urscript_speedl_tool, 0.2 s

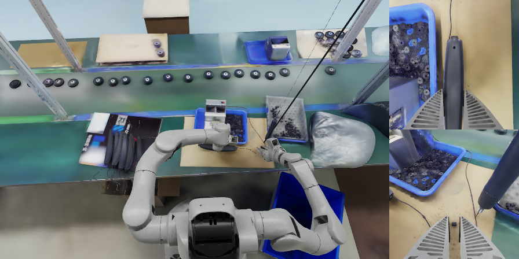R 369 1321 603, -24 78 58, 93 0 37, 21. L 116 1320 610, 2 98 18, -10 18 -98, 40. Camera 1341, -2 87 49, 100 2 0

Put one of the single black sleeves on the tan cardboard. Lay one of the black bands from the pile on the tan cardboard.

speedl(in_tool([0.000, 0.000, 0.000, 0.00, 0.00, 0.00]), a=5) # right
rq_move(207) # right
speedl(in_tool([0.000, 0.000, 0.000, 0.00, 0.00, 0.00]), a=5) # left
rq_move(185) # left
